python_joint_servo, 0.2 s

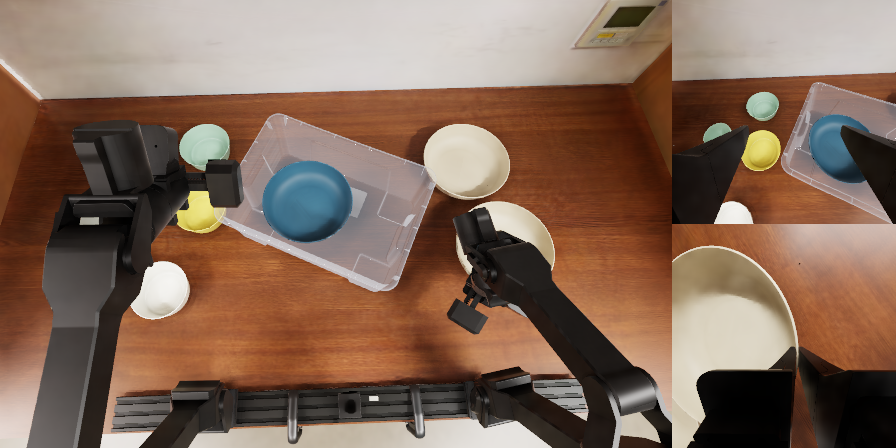R joints 10 76 41 -53 20 136, 208 -272 80, 10 -33 -94, -79 55 -28, 1. L joints -1 70 74 -44 0 1, 354 241 315, 77 -1 -64, -3 -100 -2, 85. Camera 66 28 794, 36 -1 -93, -3 -100 0
right.servo_j([0.170, 1.319, 0.712, -0.918, 0.350, 2.367])
right.gripper.move(0.001)
left.servo_j([-0.016, 1.218, 1.288, -0.761, -0.004, 0.018])
left.gripper.move(0.085)

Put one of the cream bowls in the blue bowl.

right.servo_j([0.170, 1.299, 0.755, -0.978, 0.350, 2.372])
right.gripper.move(0.000)
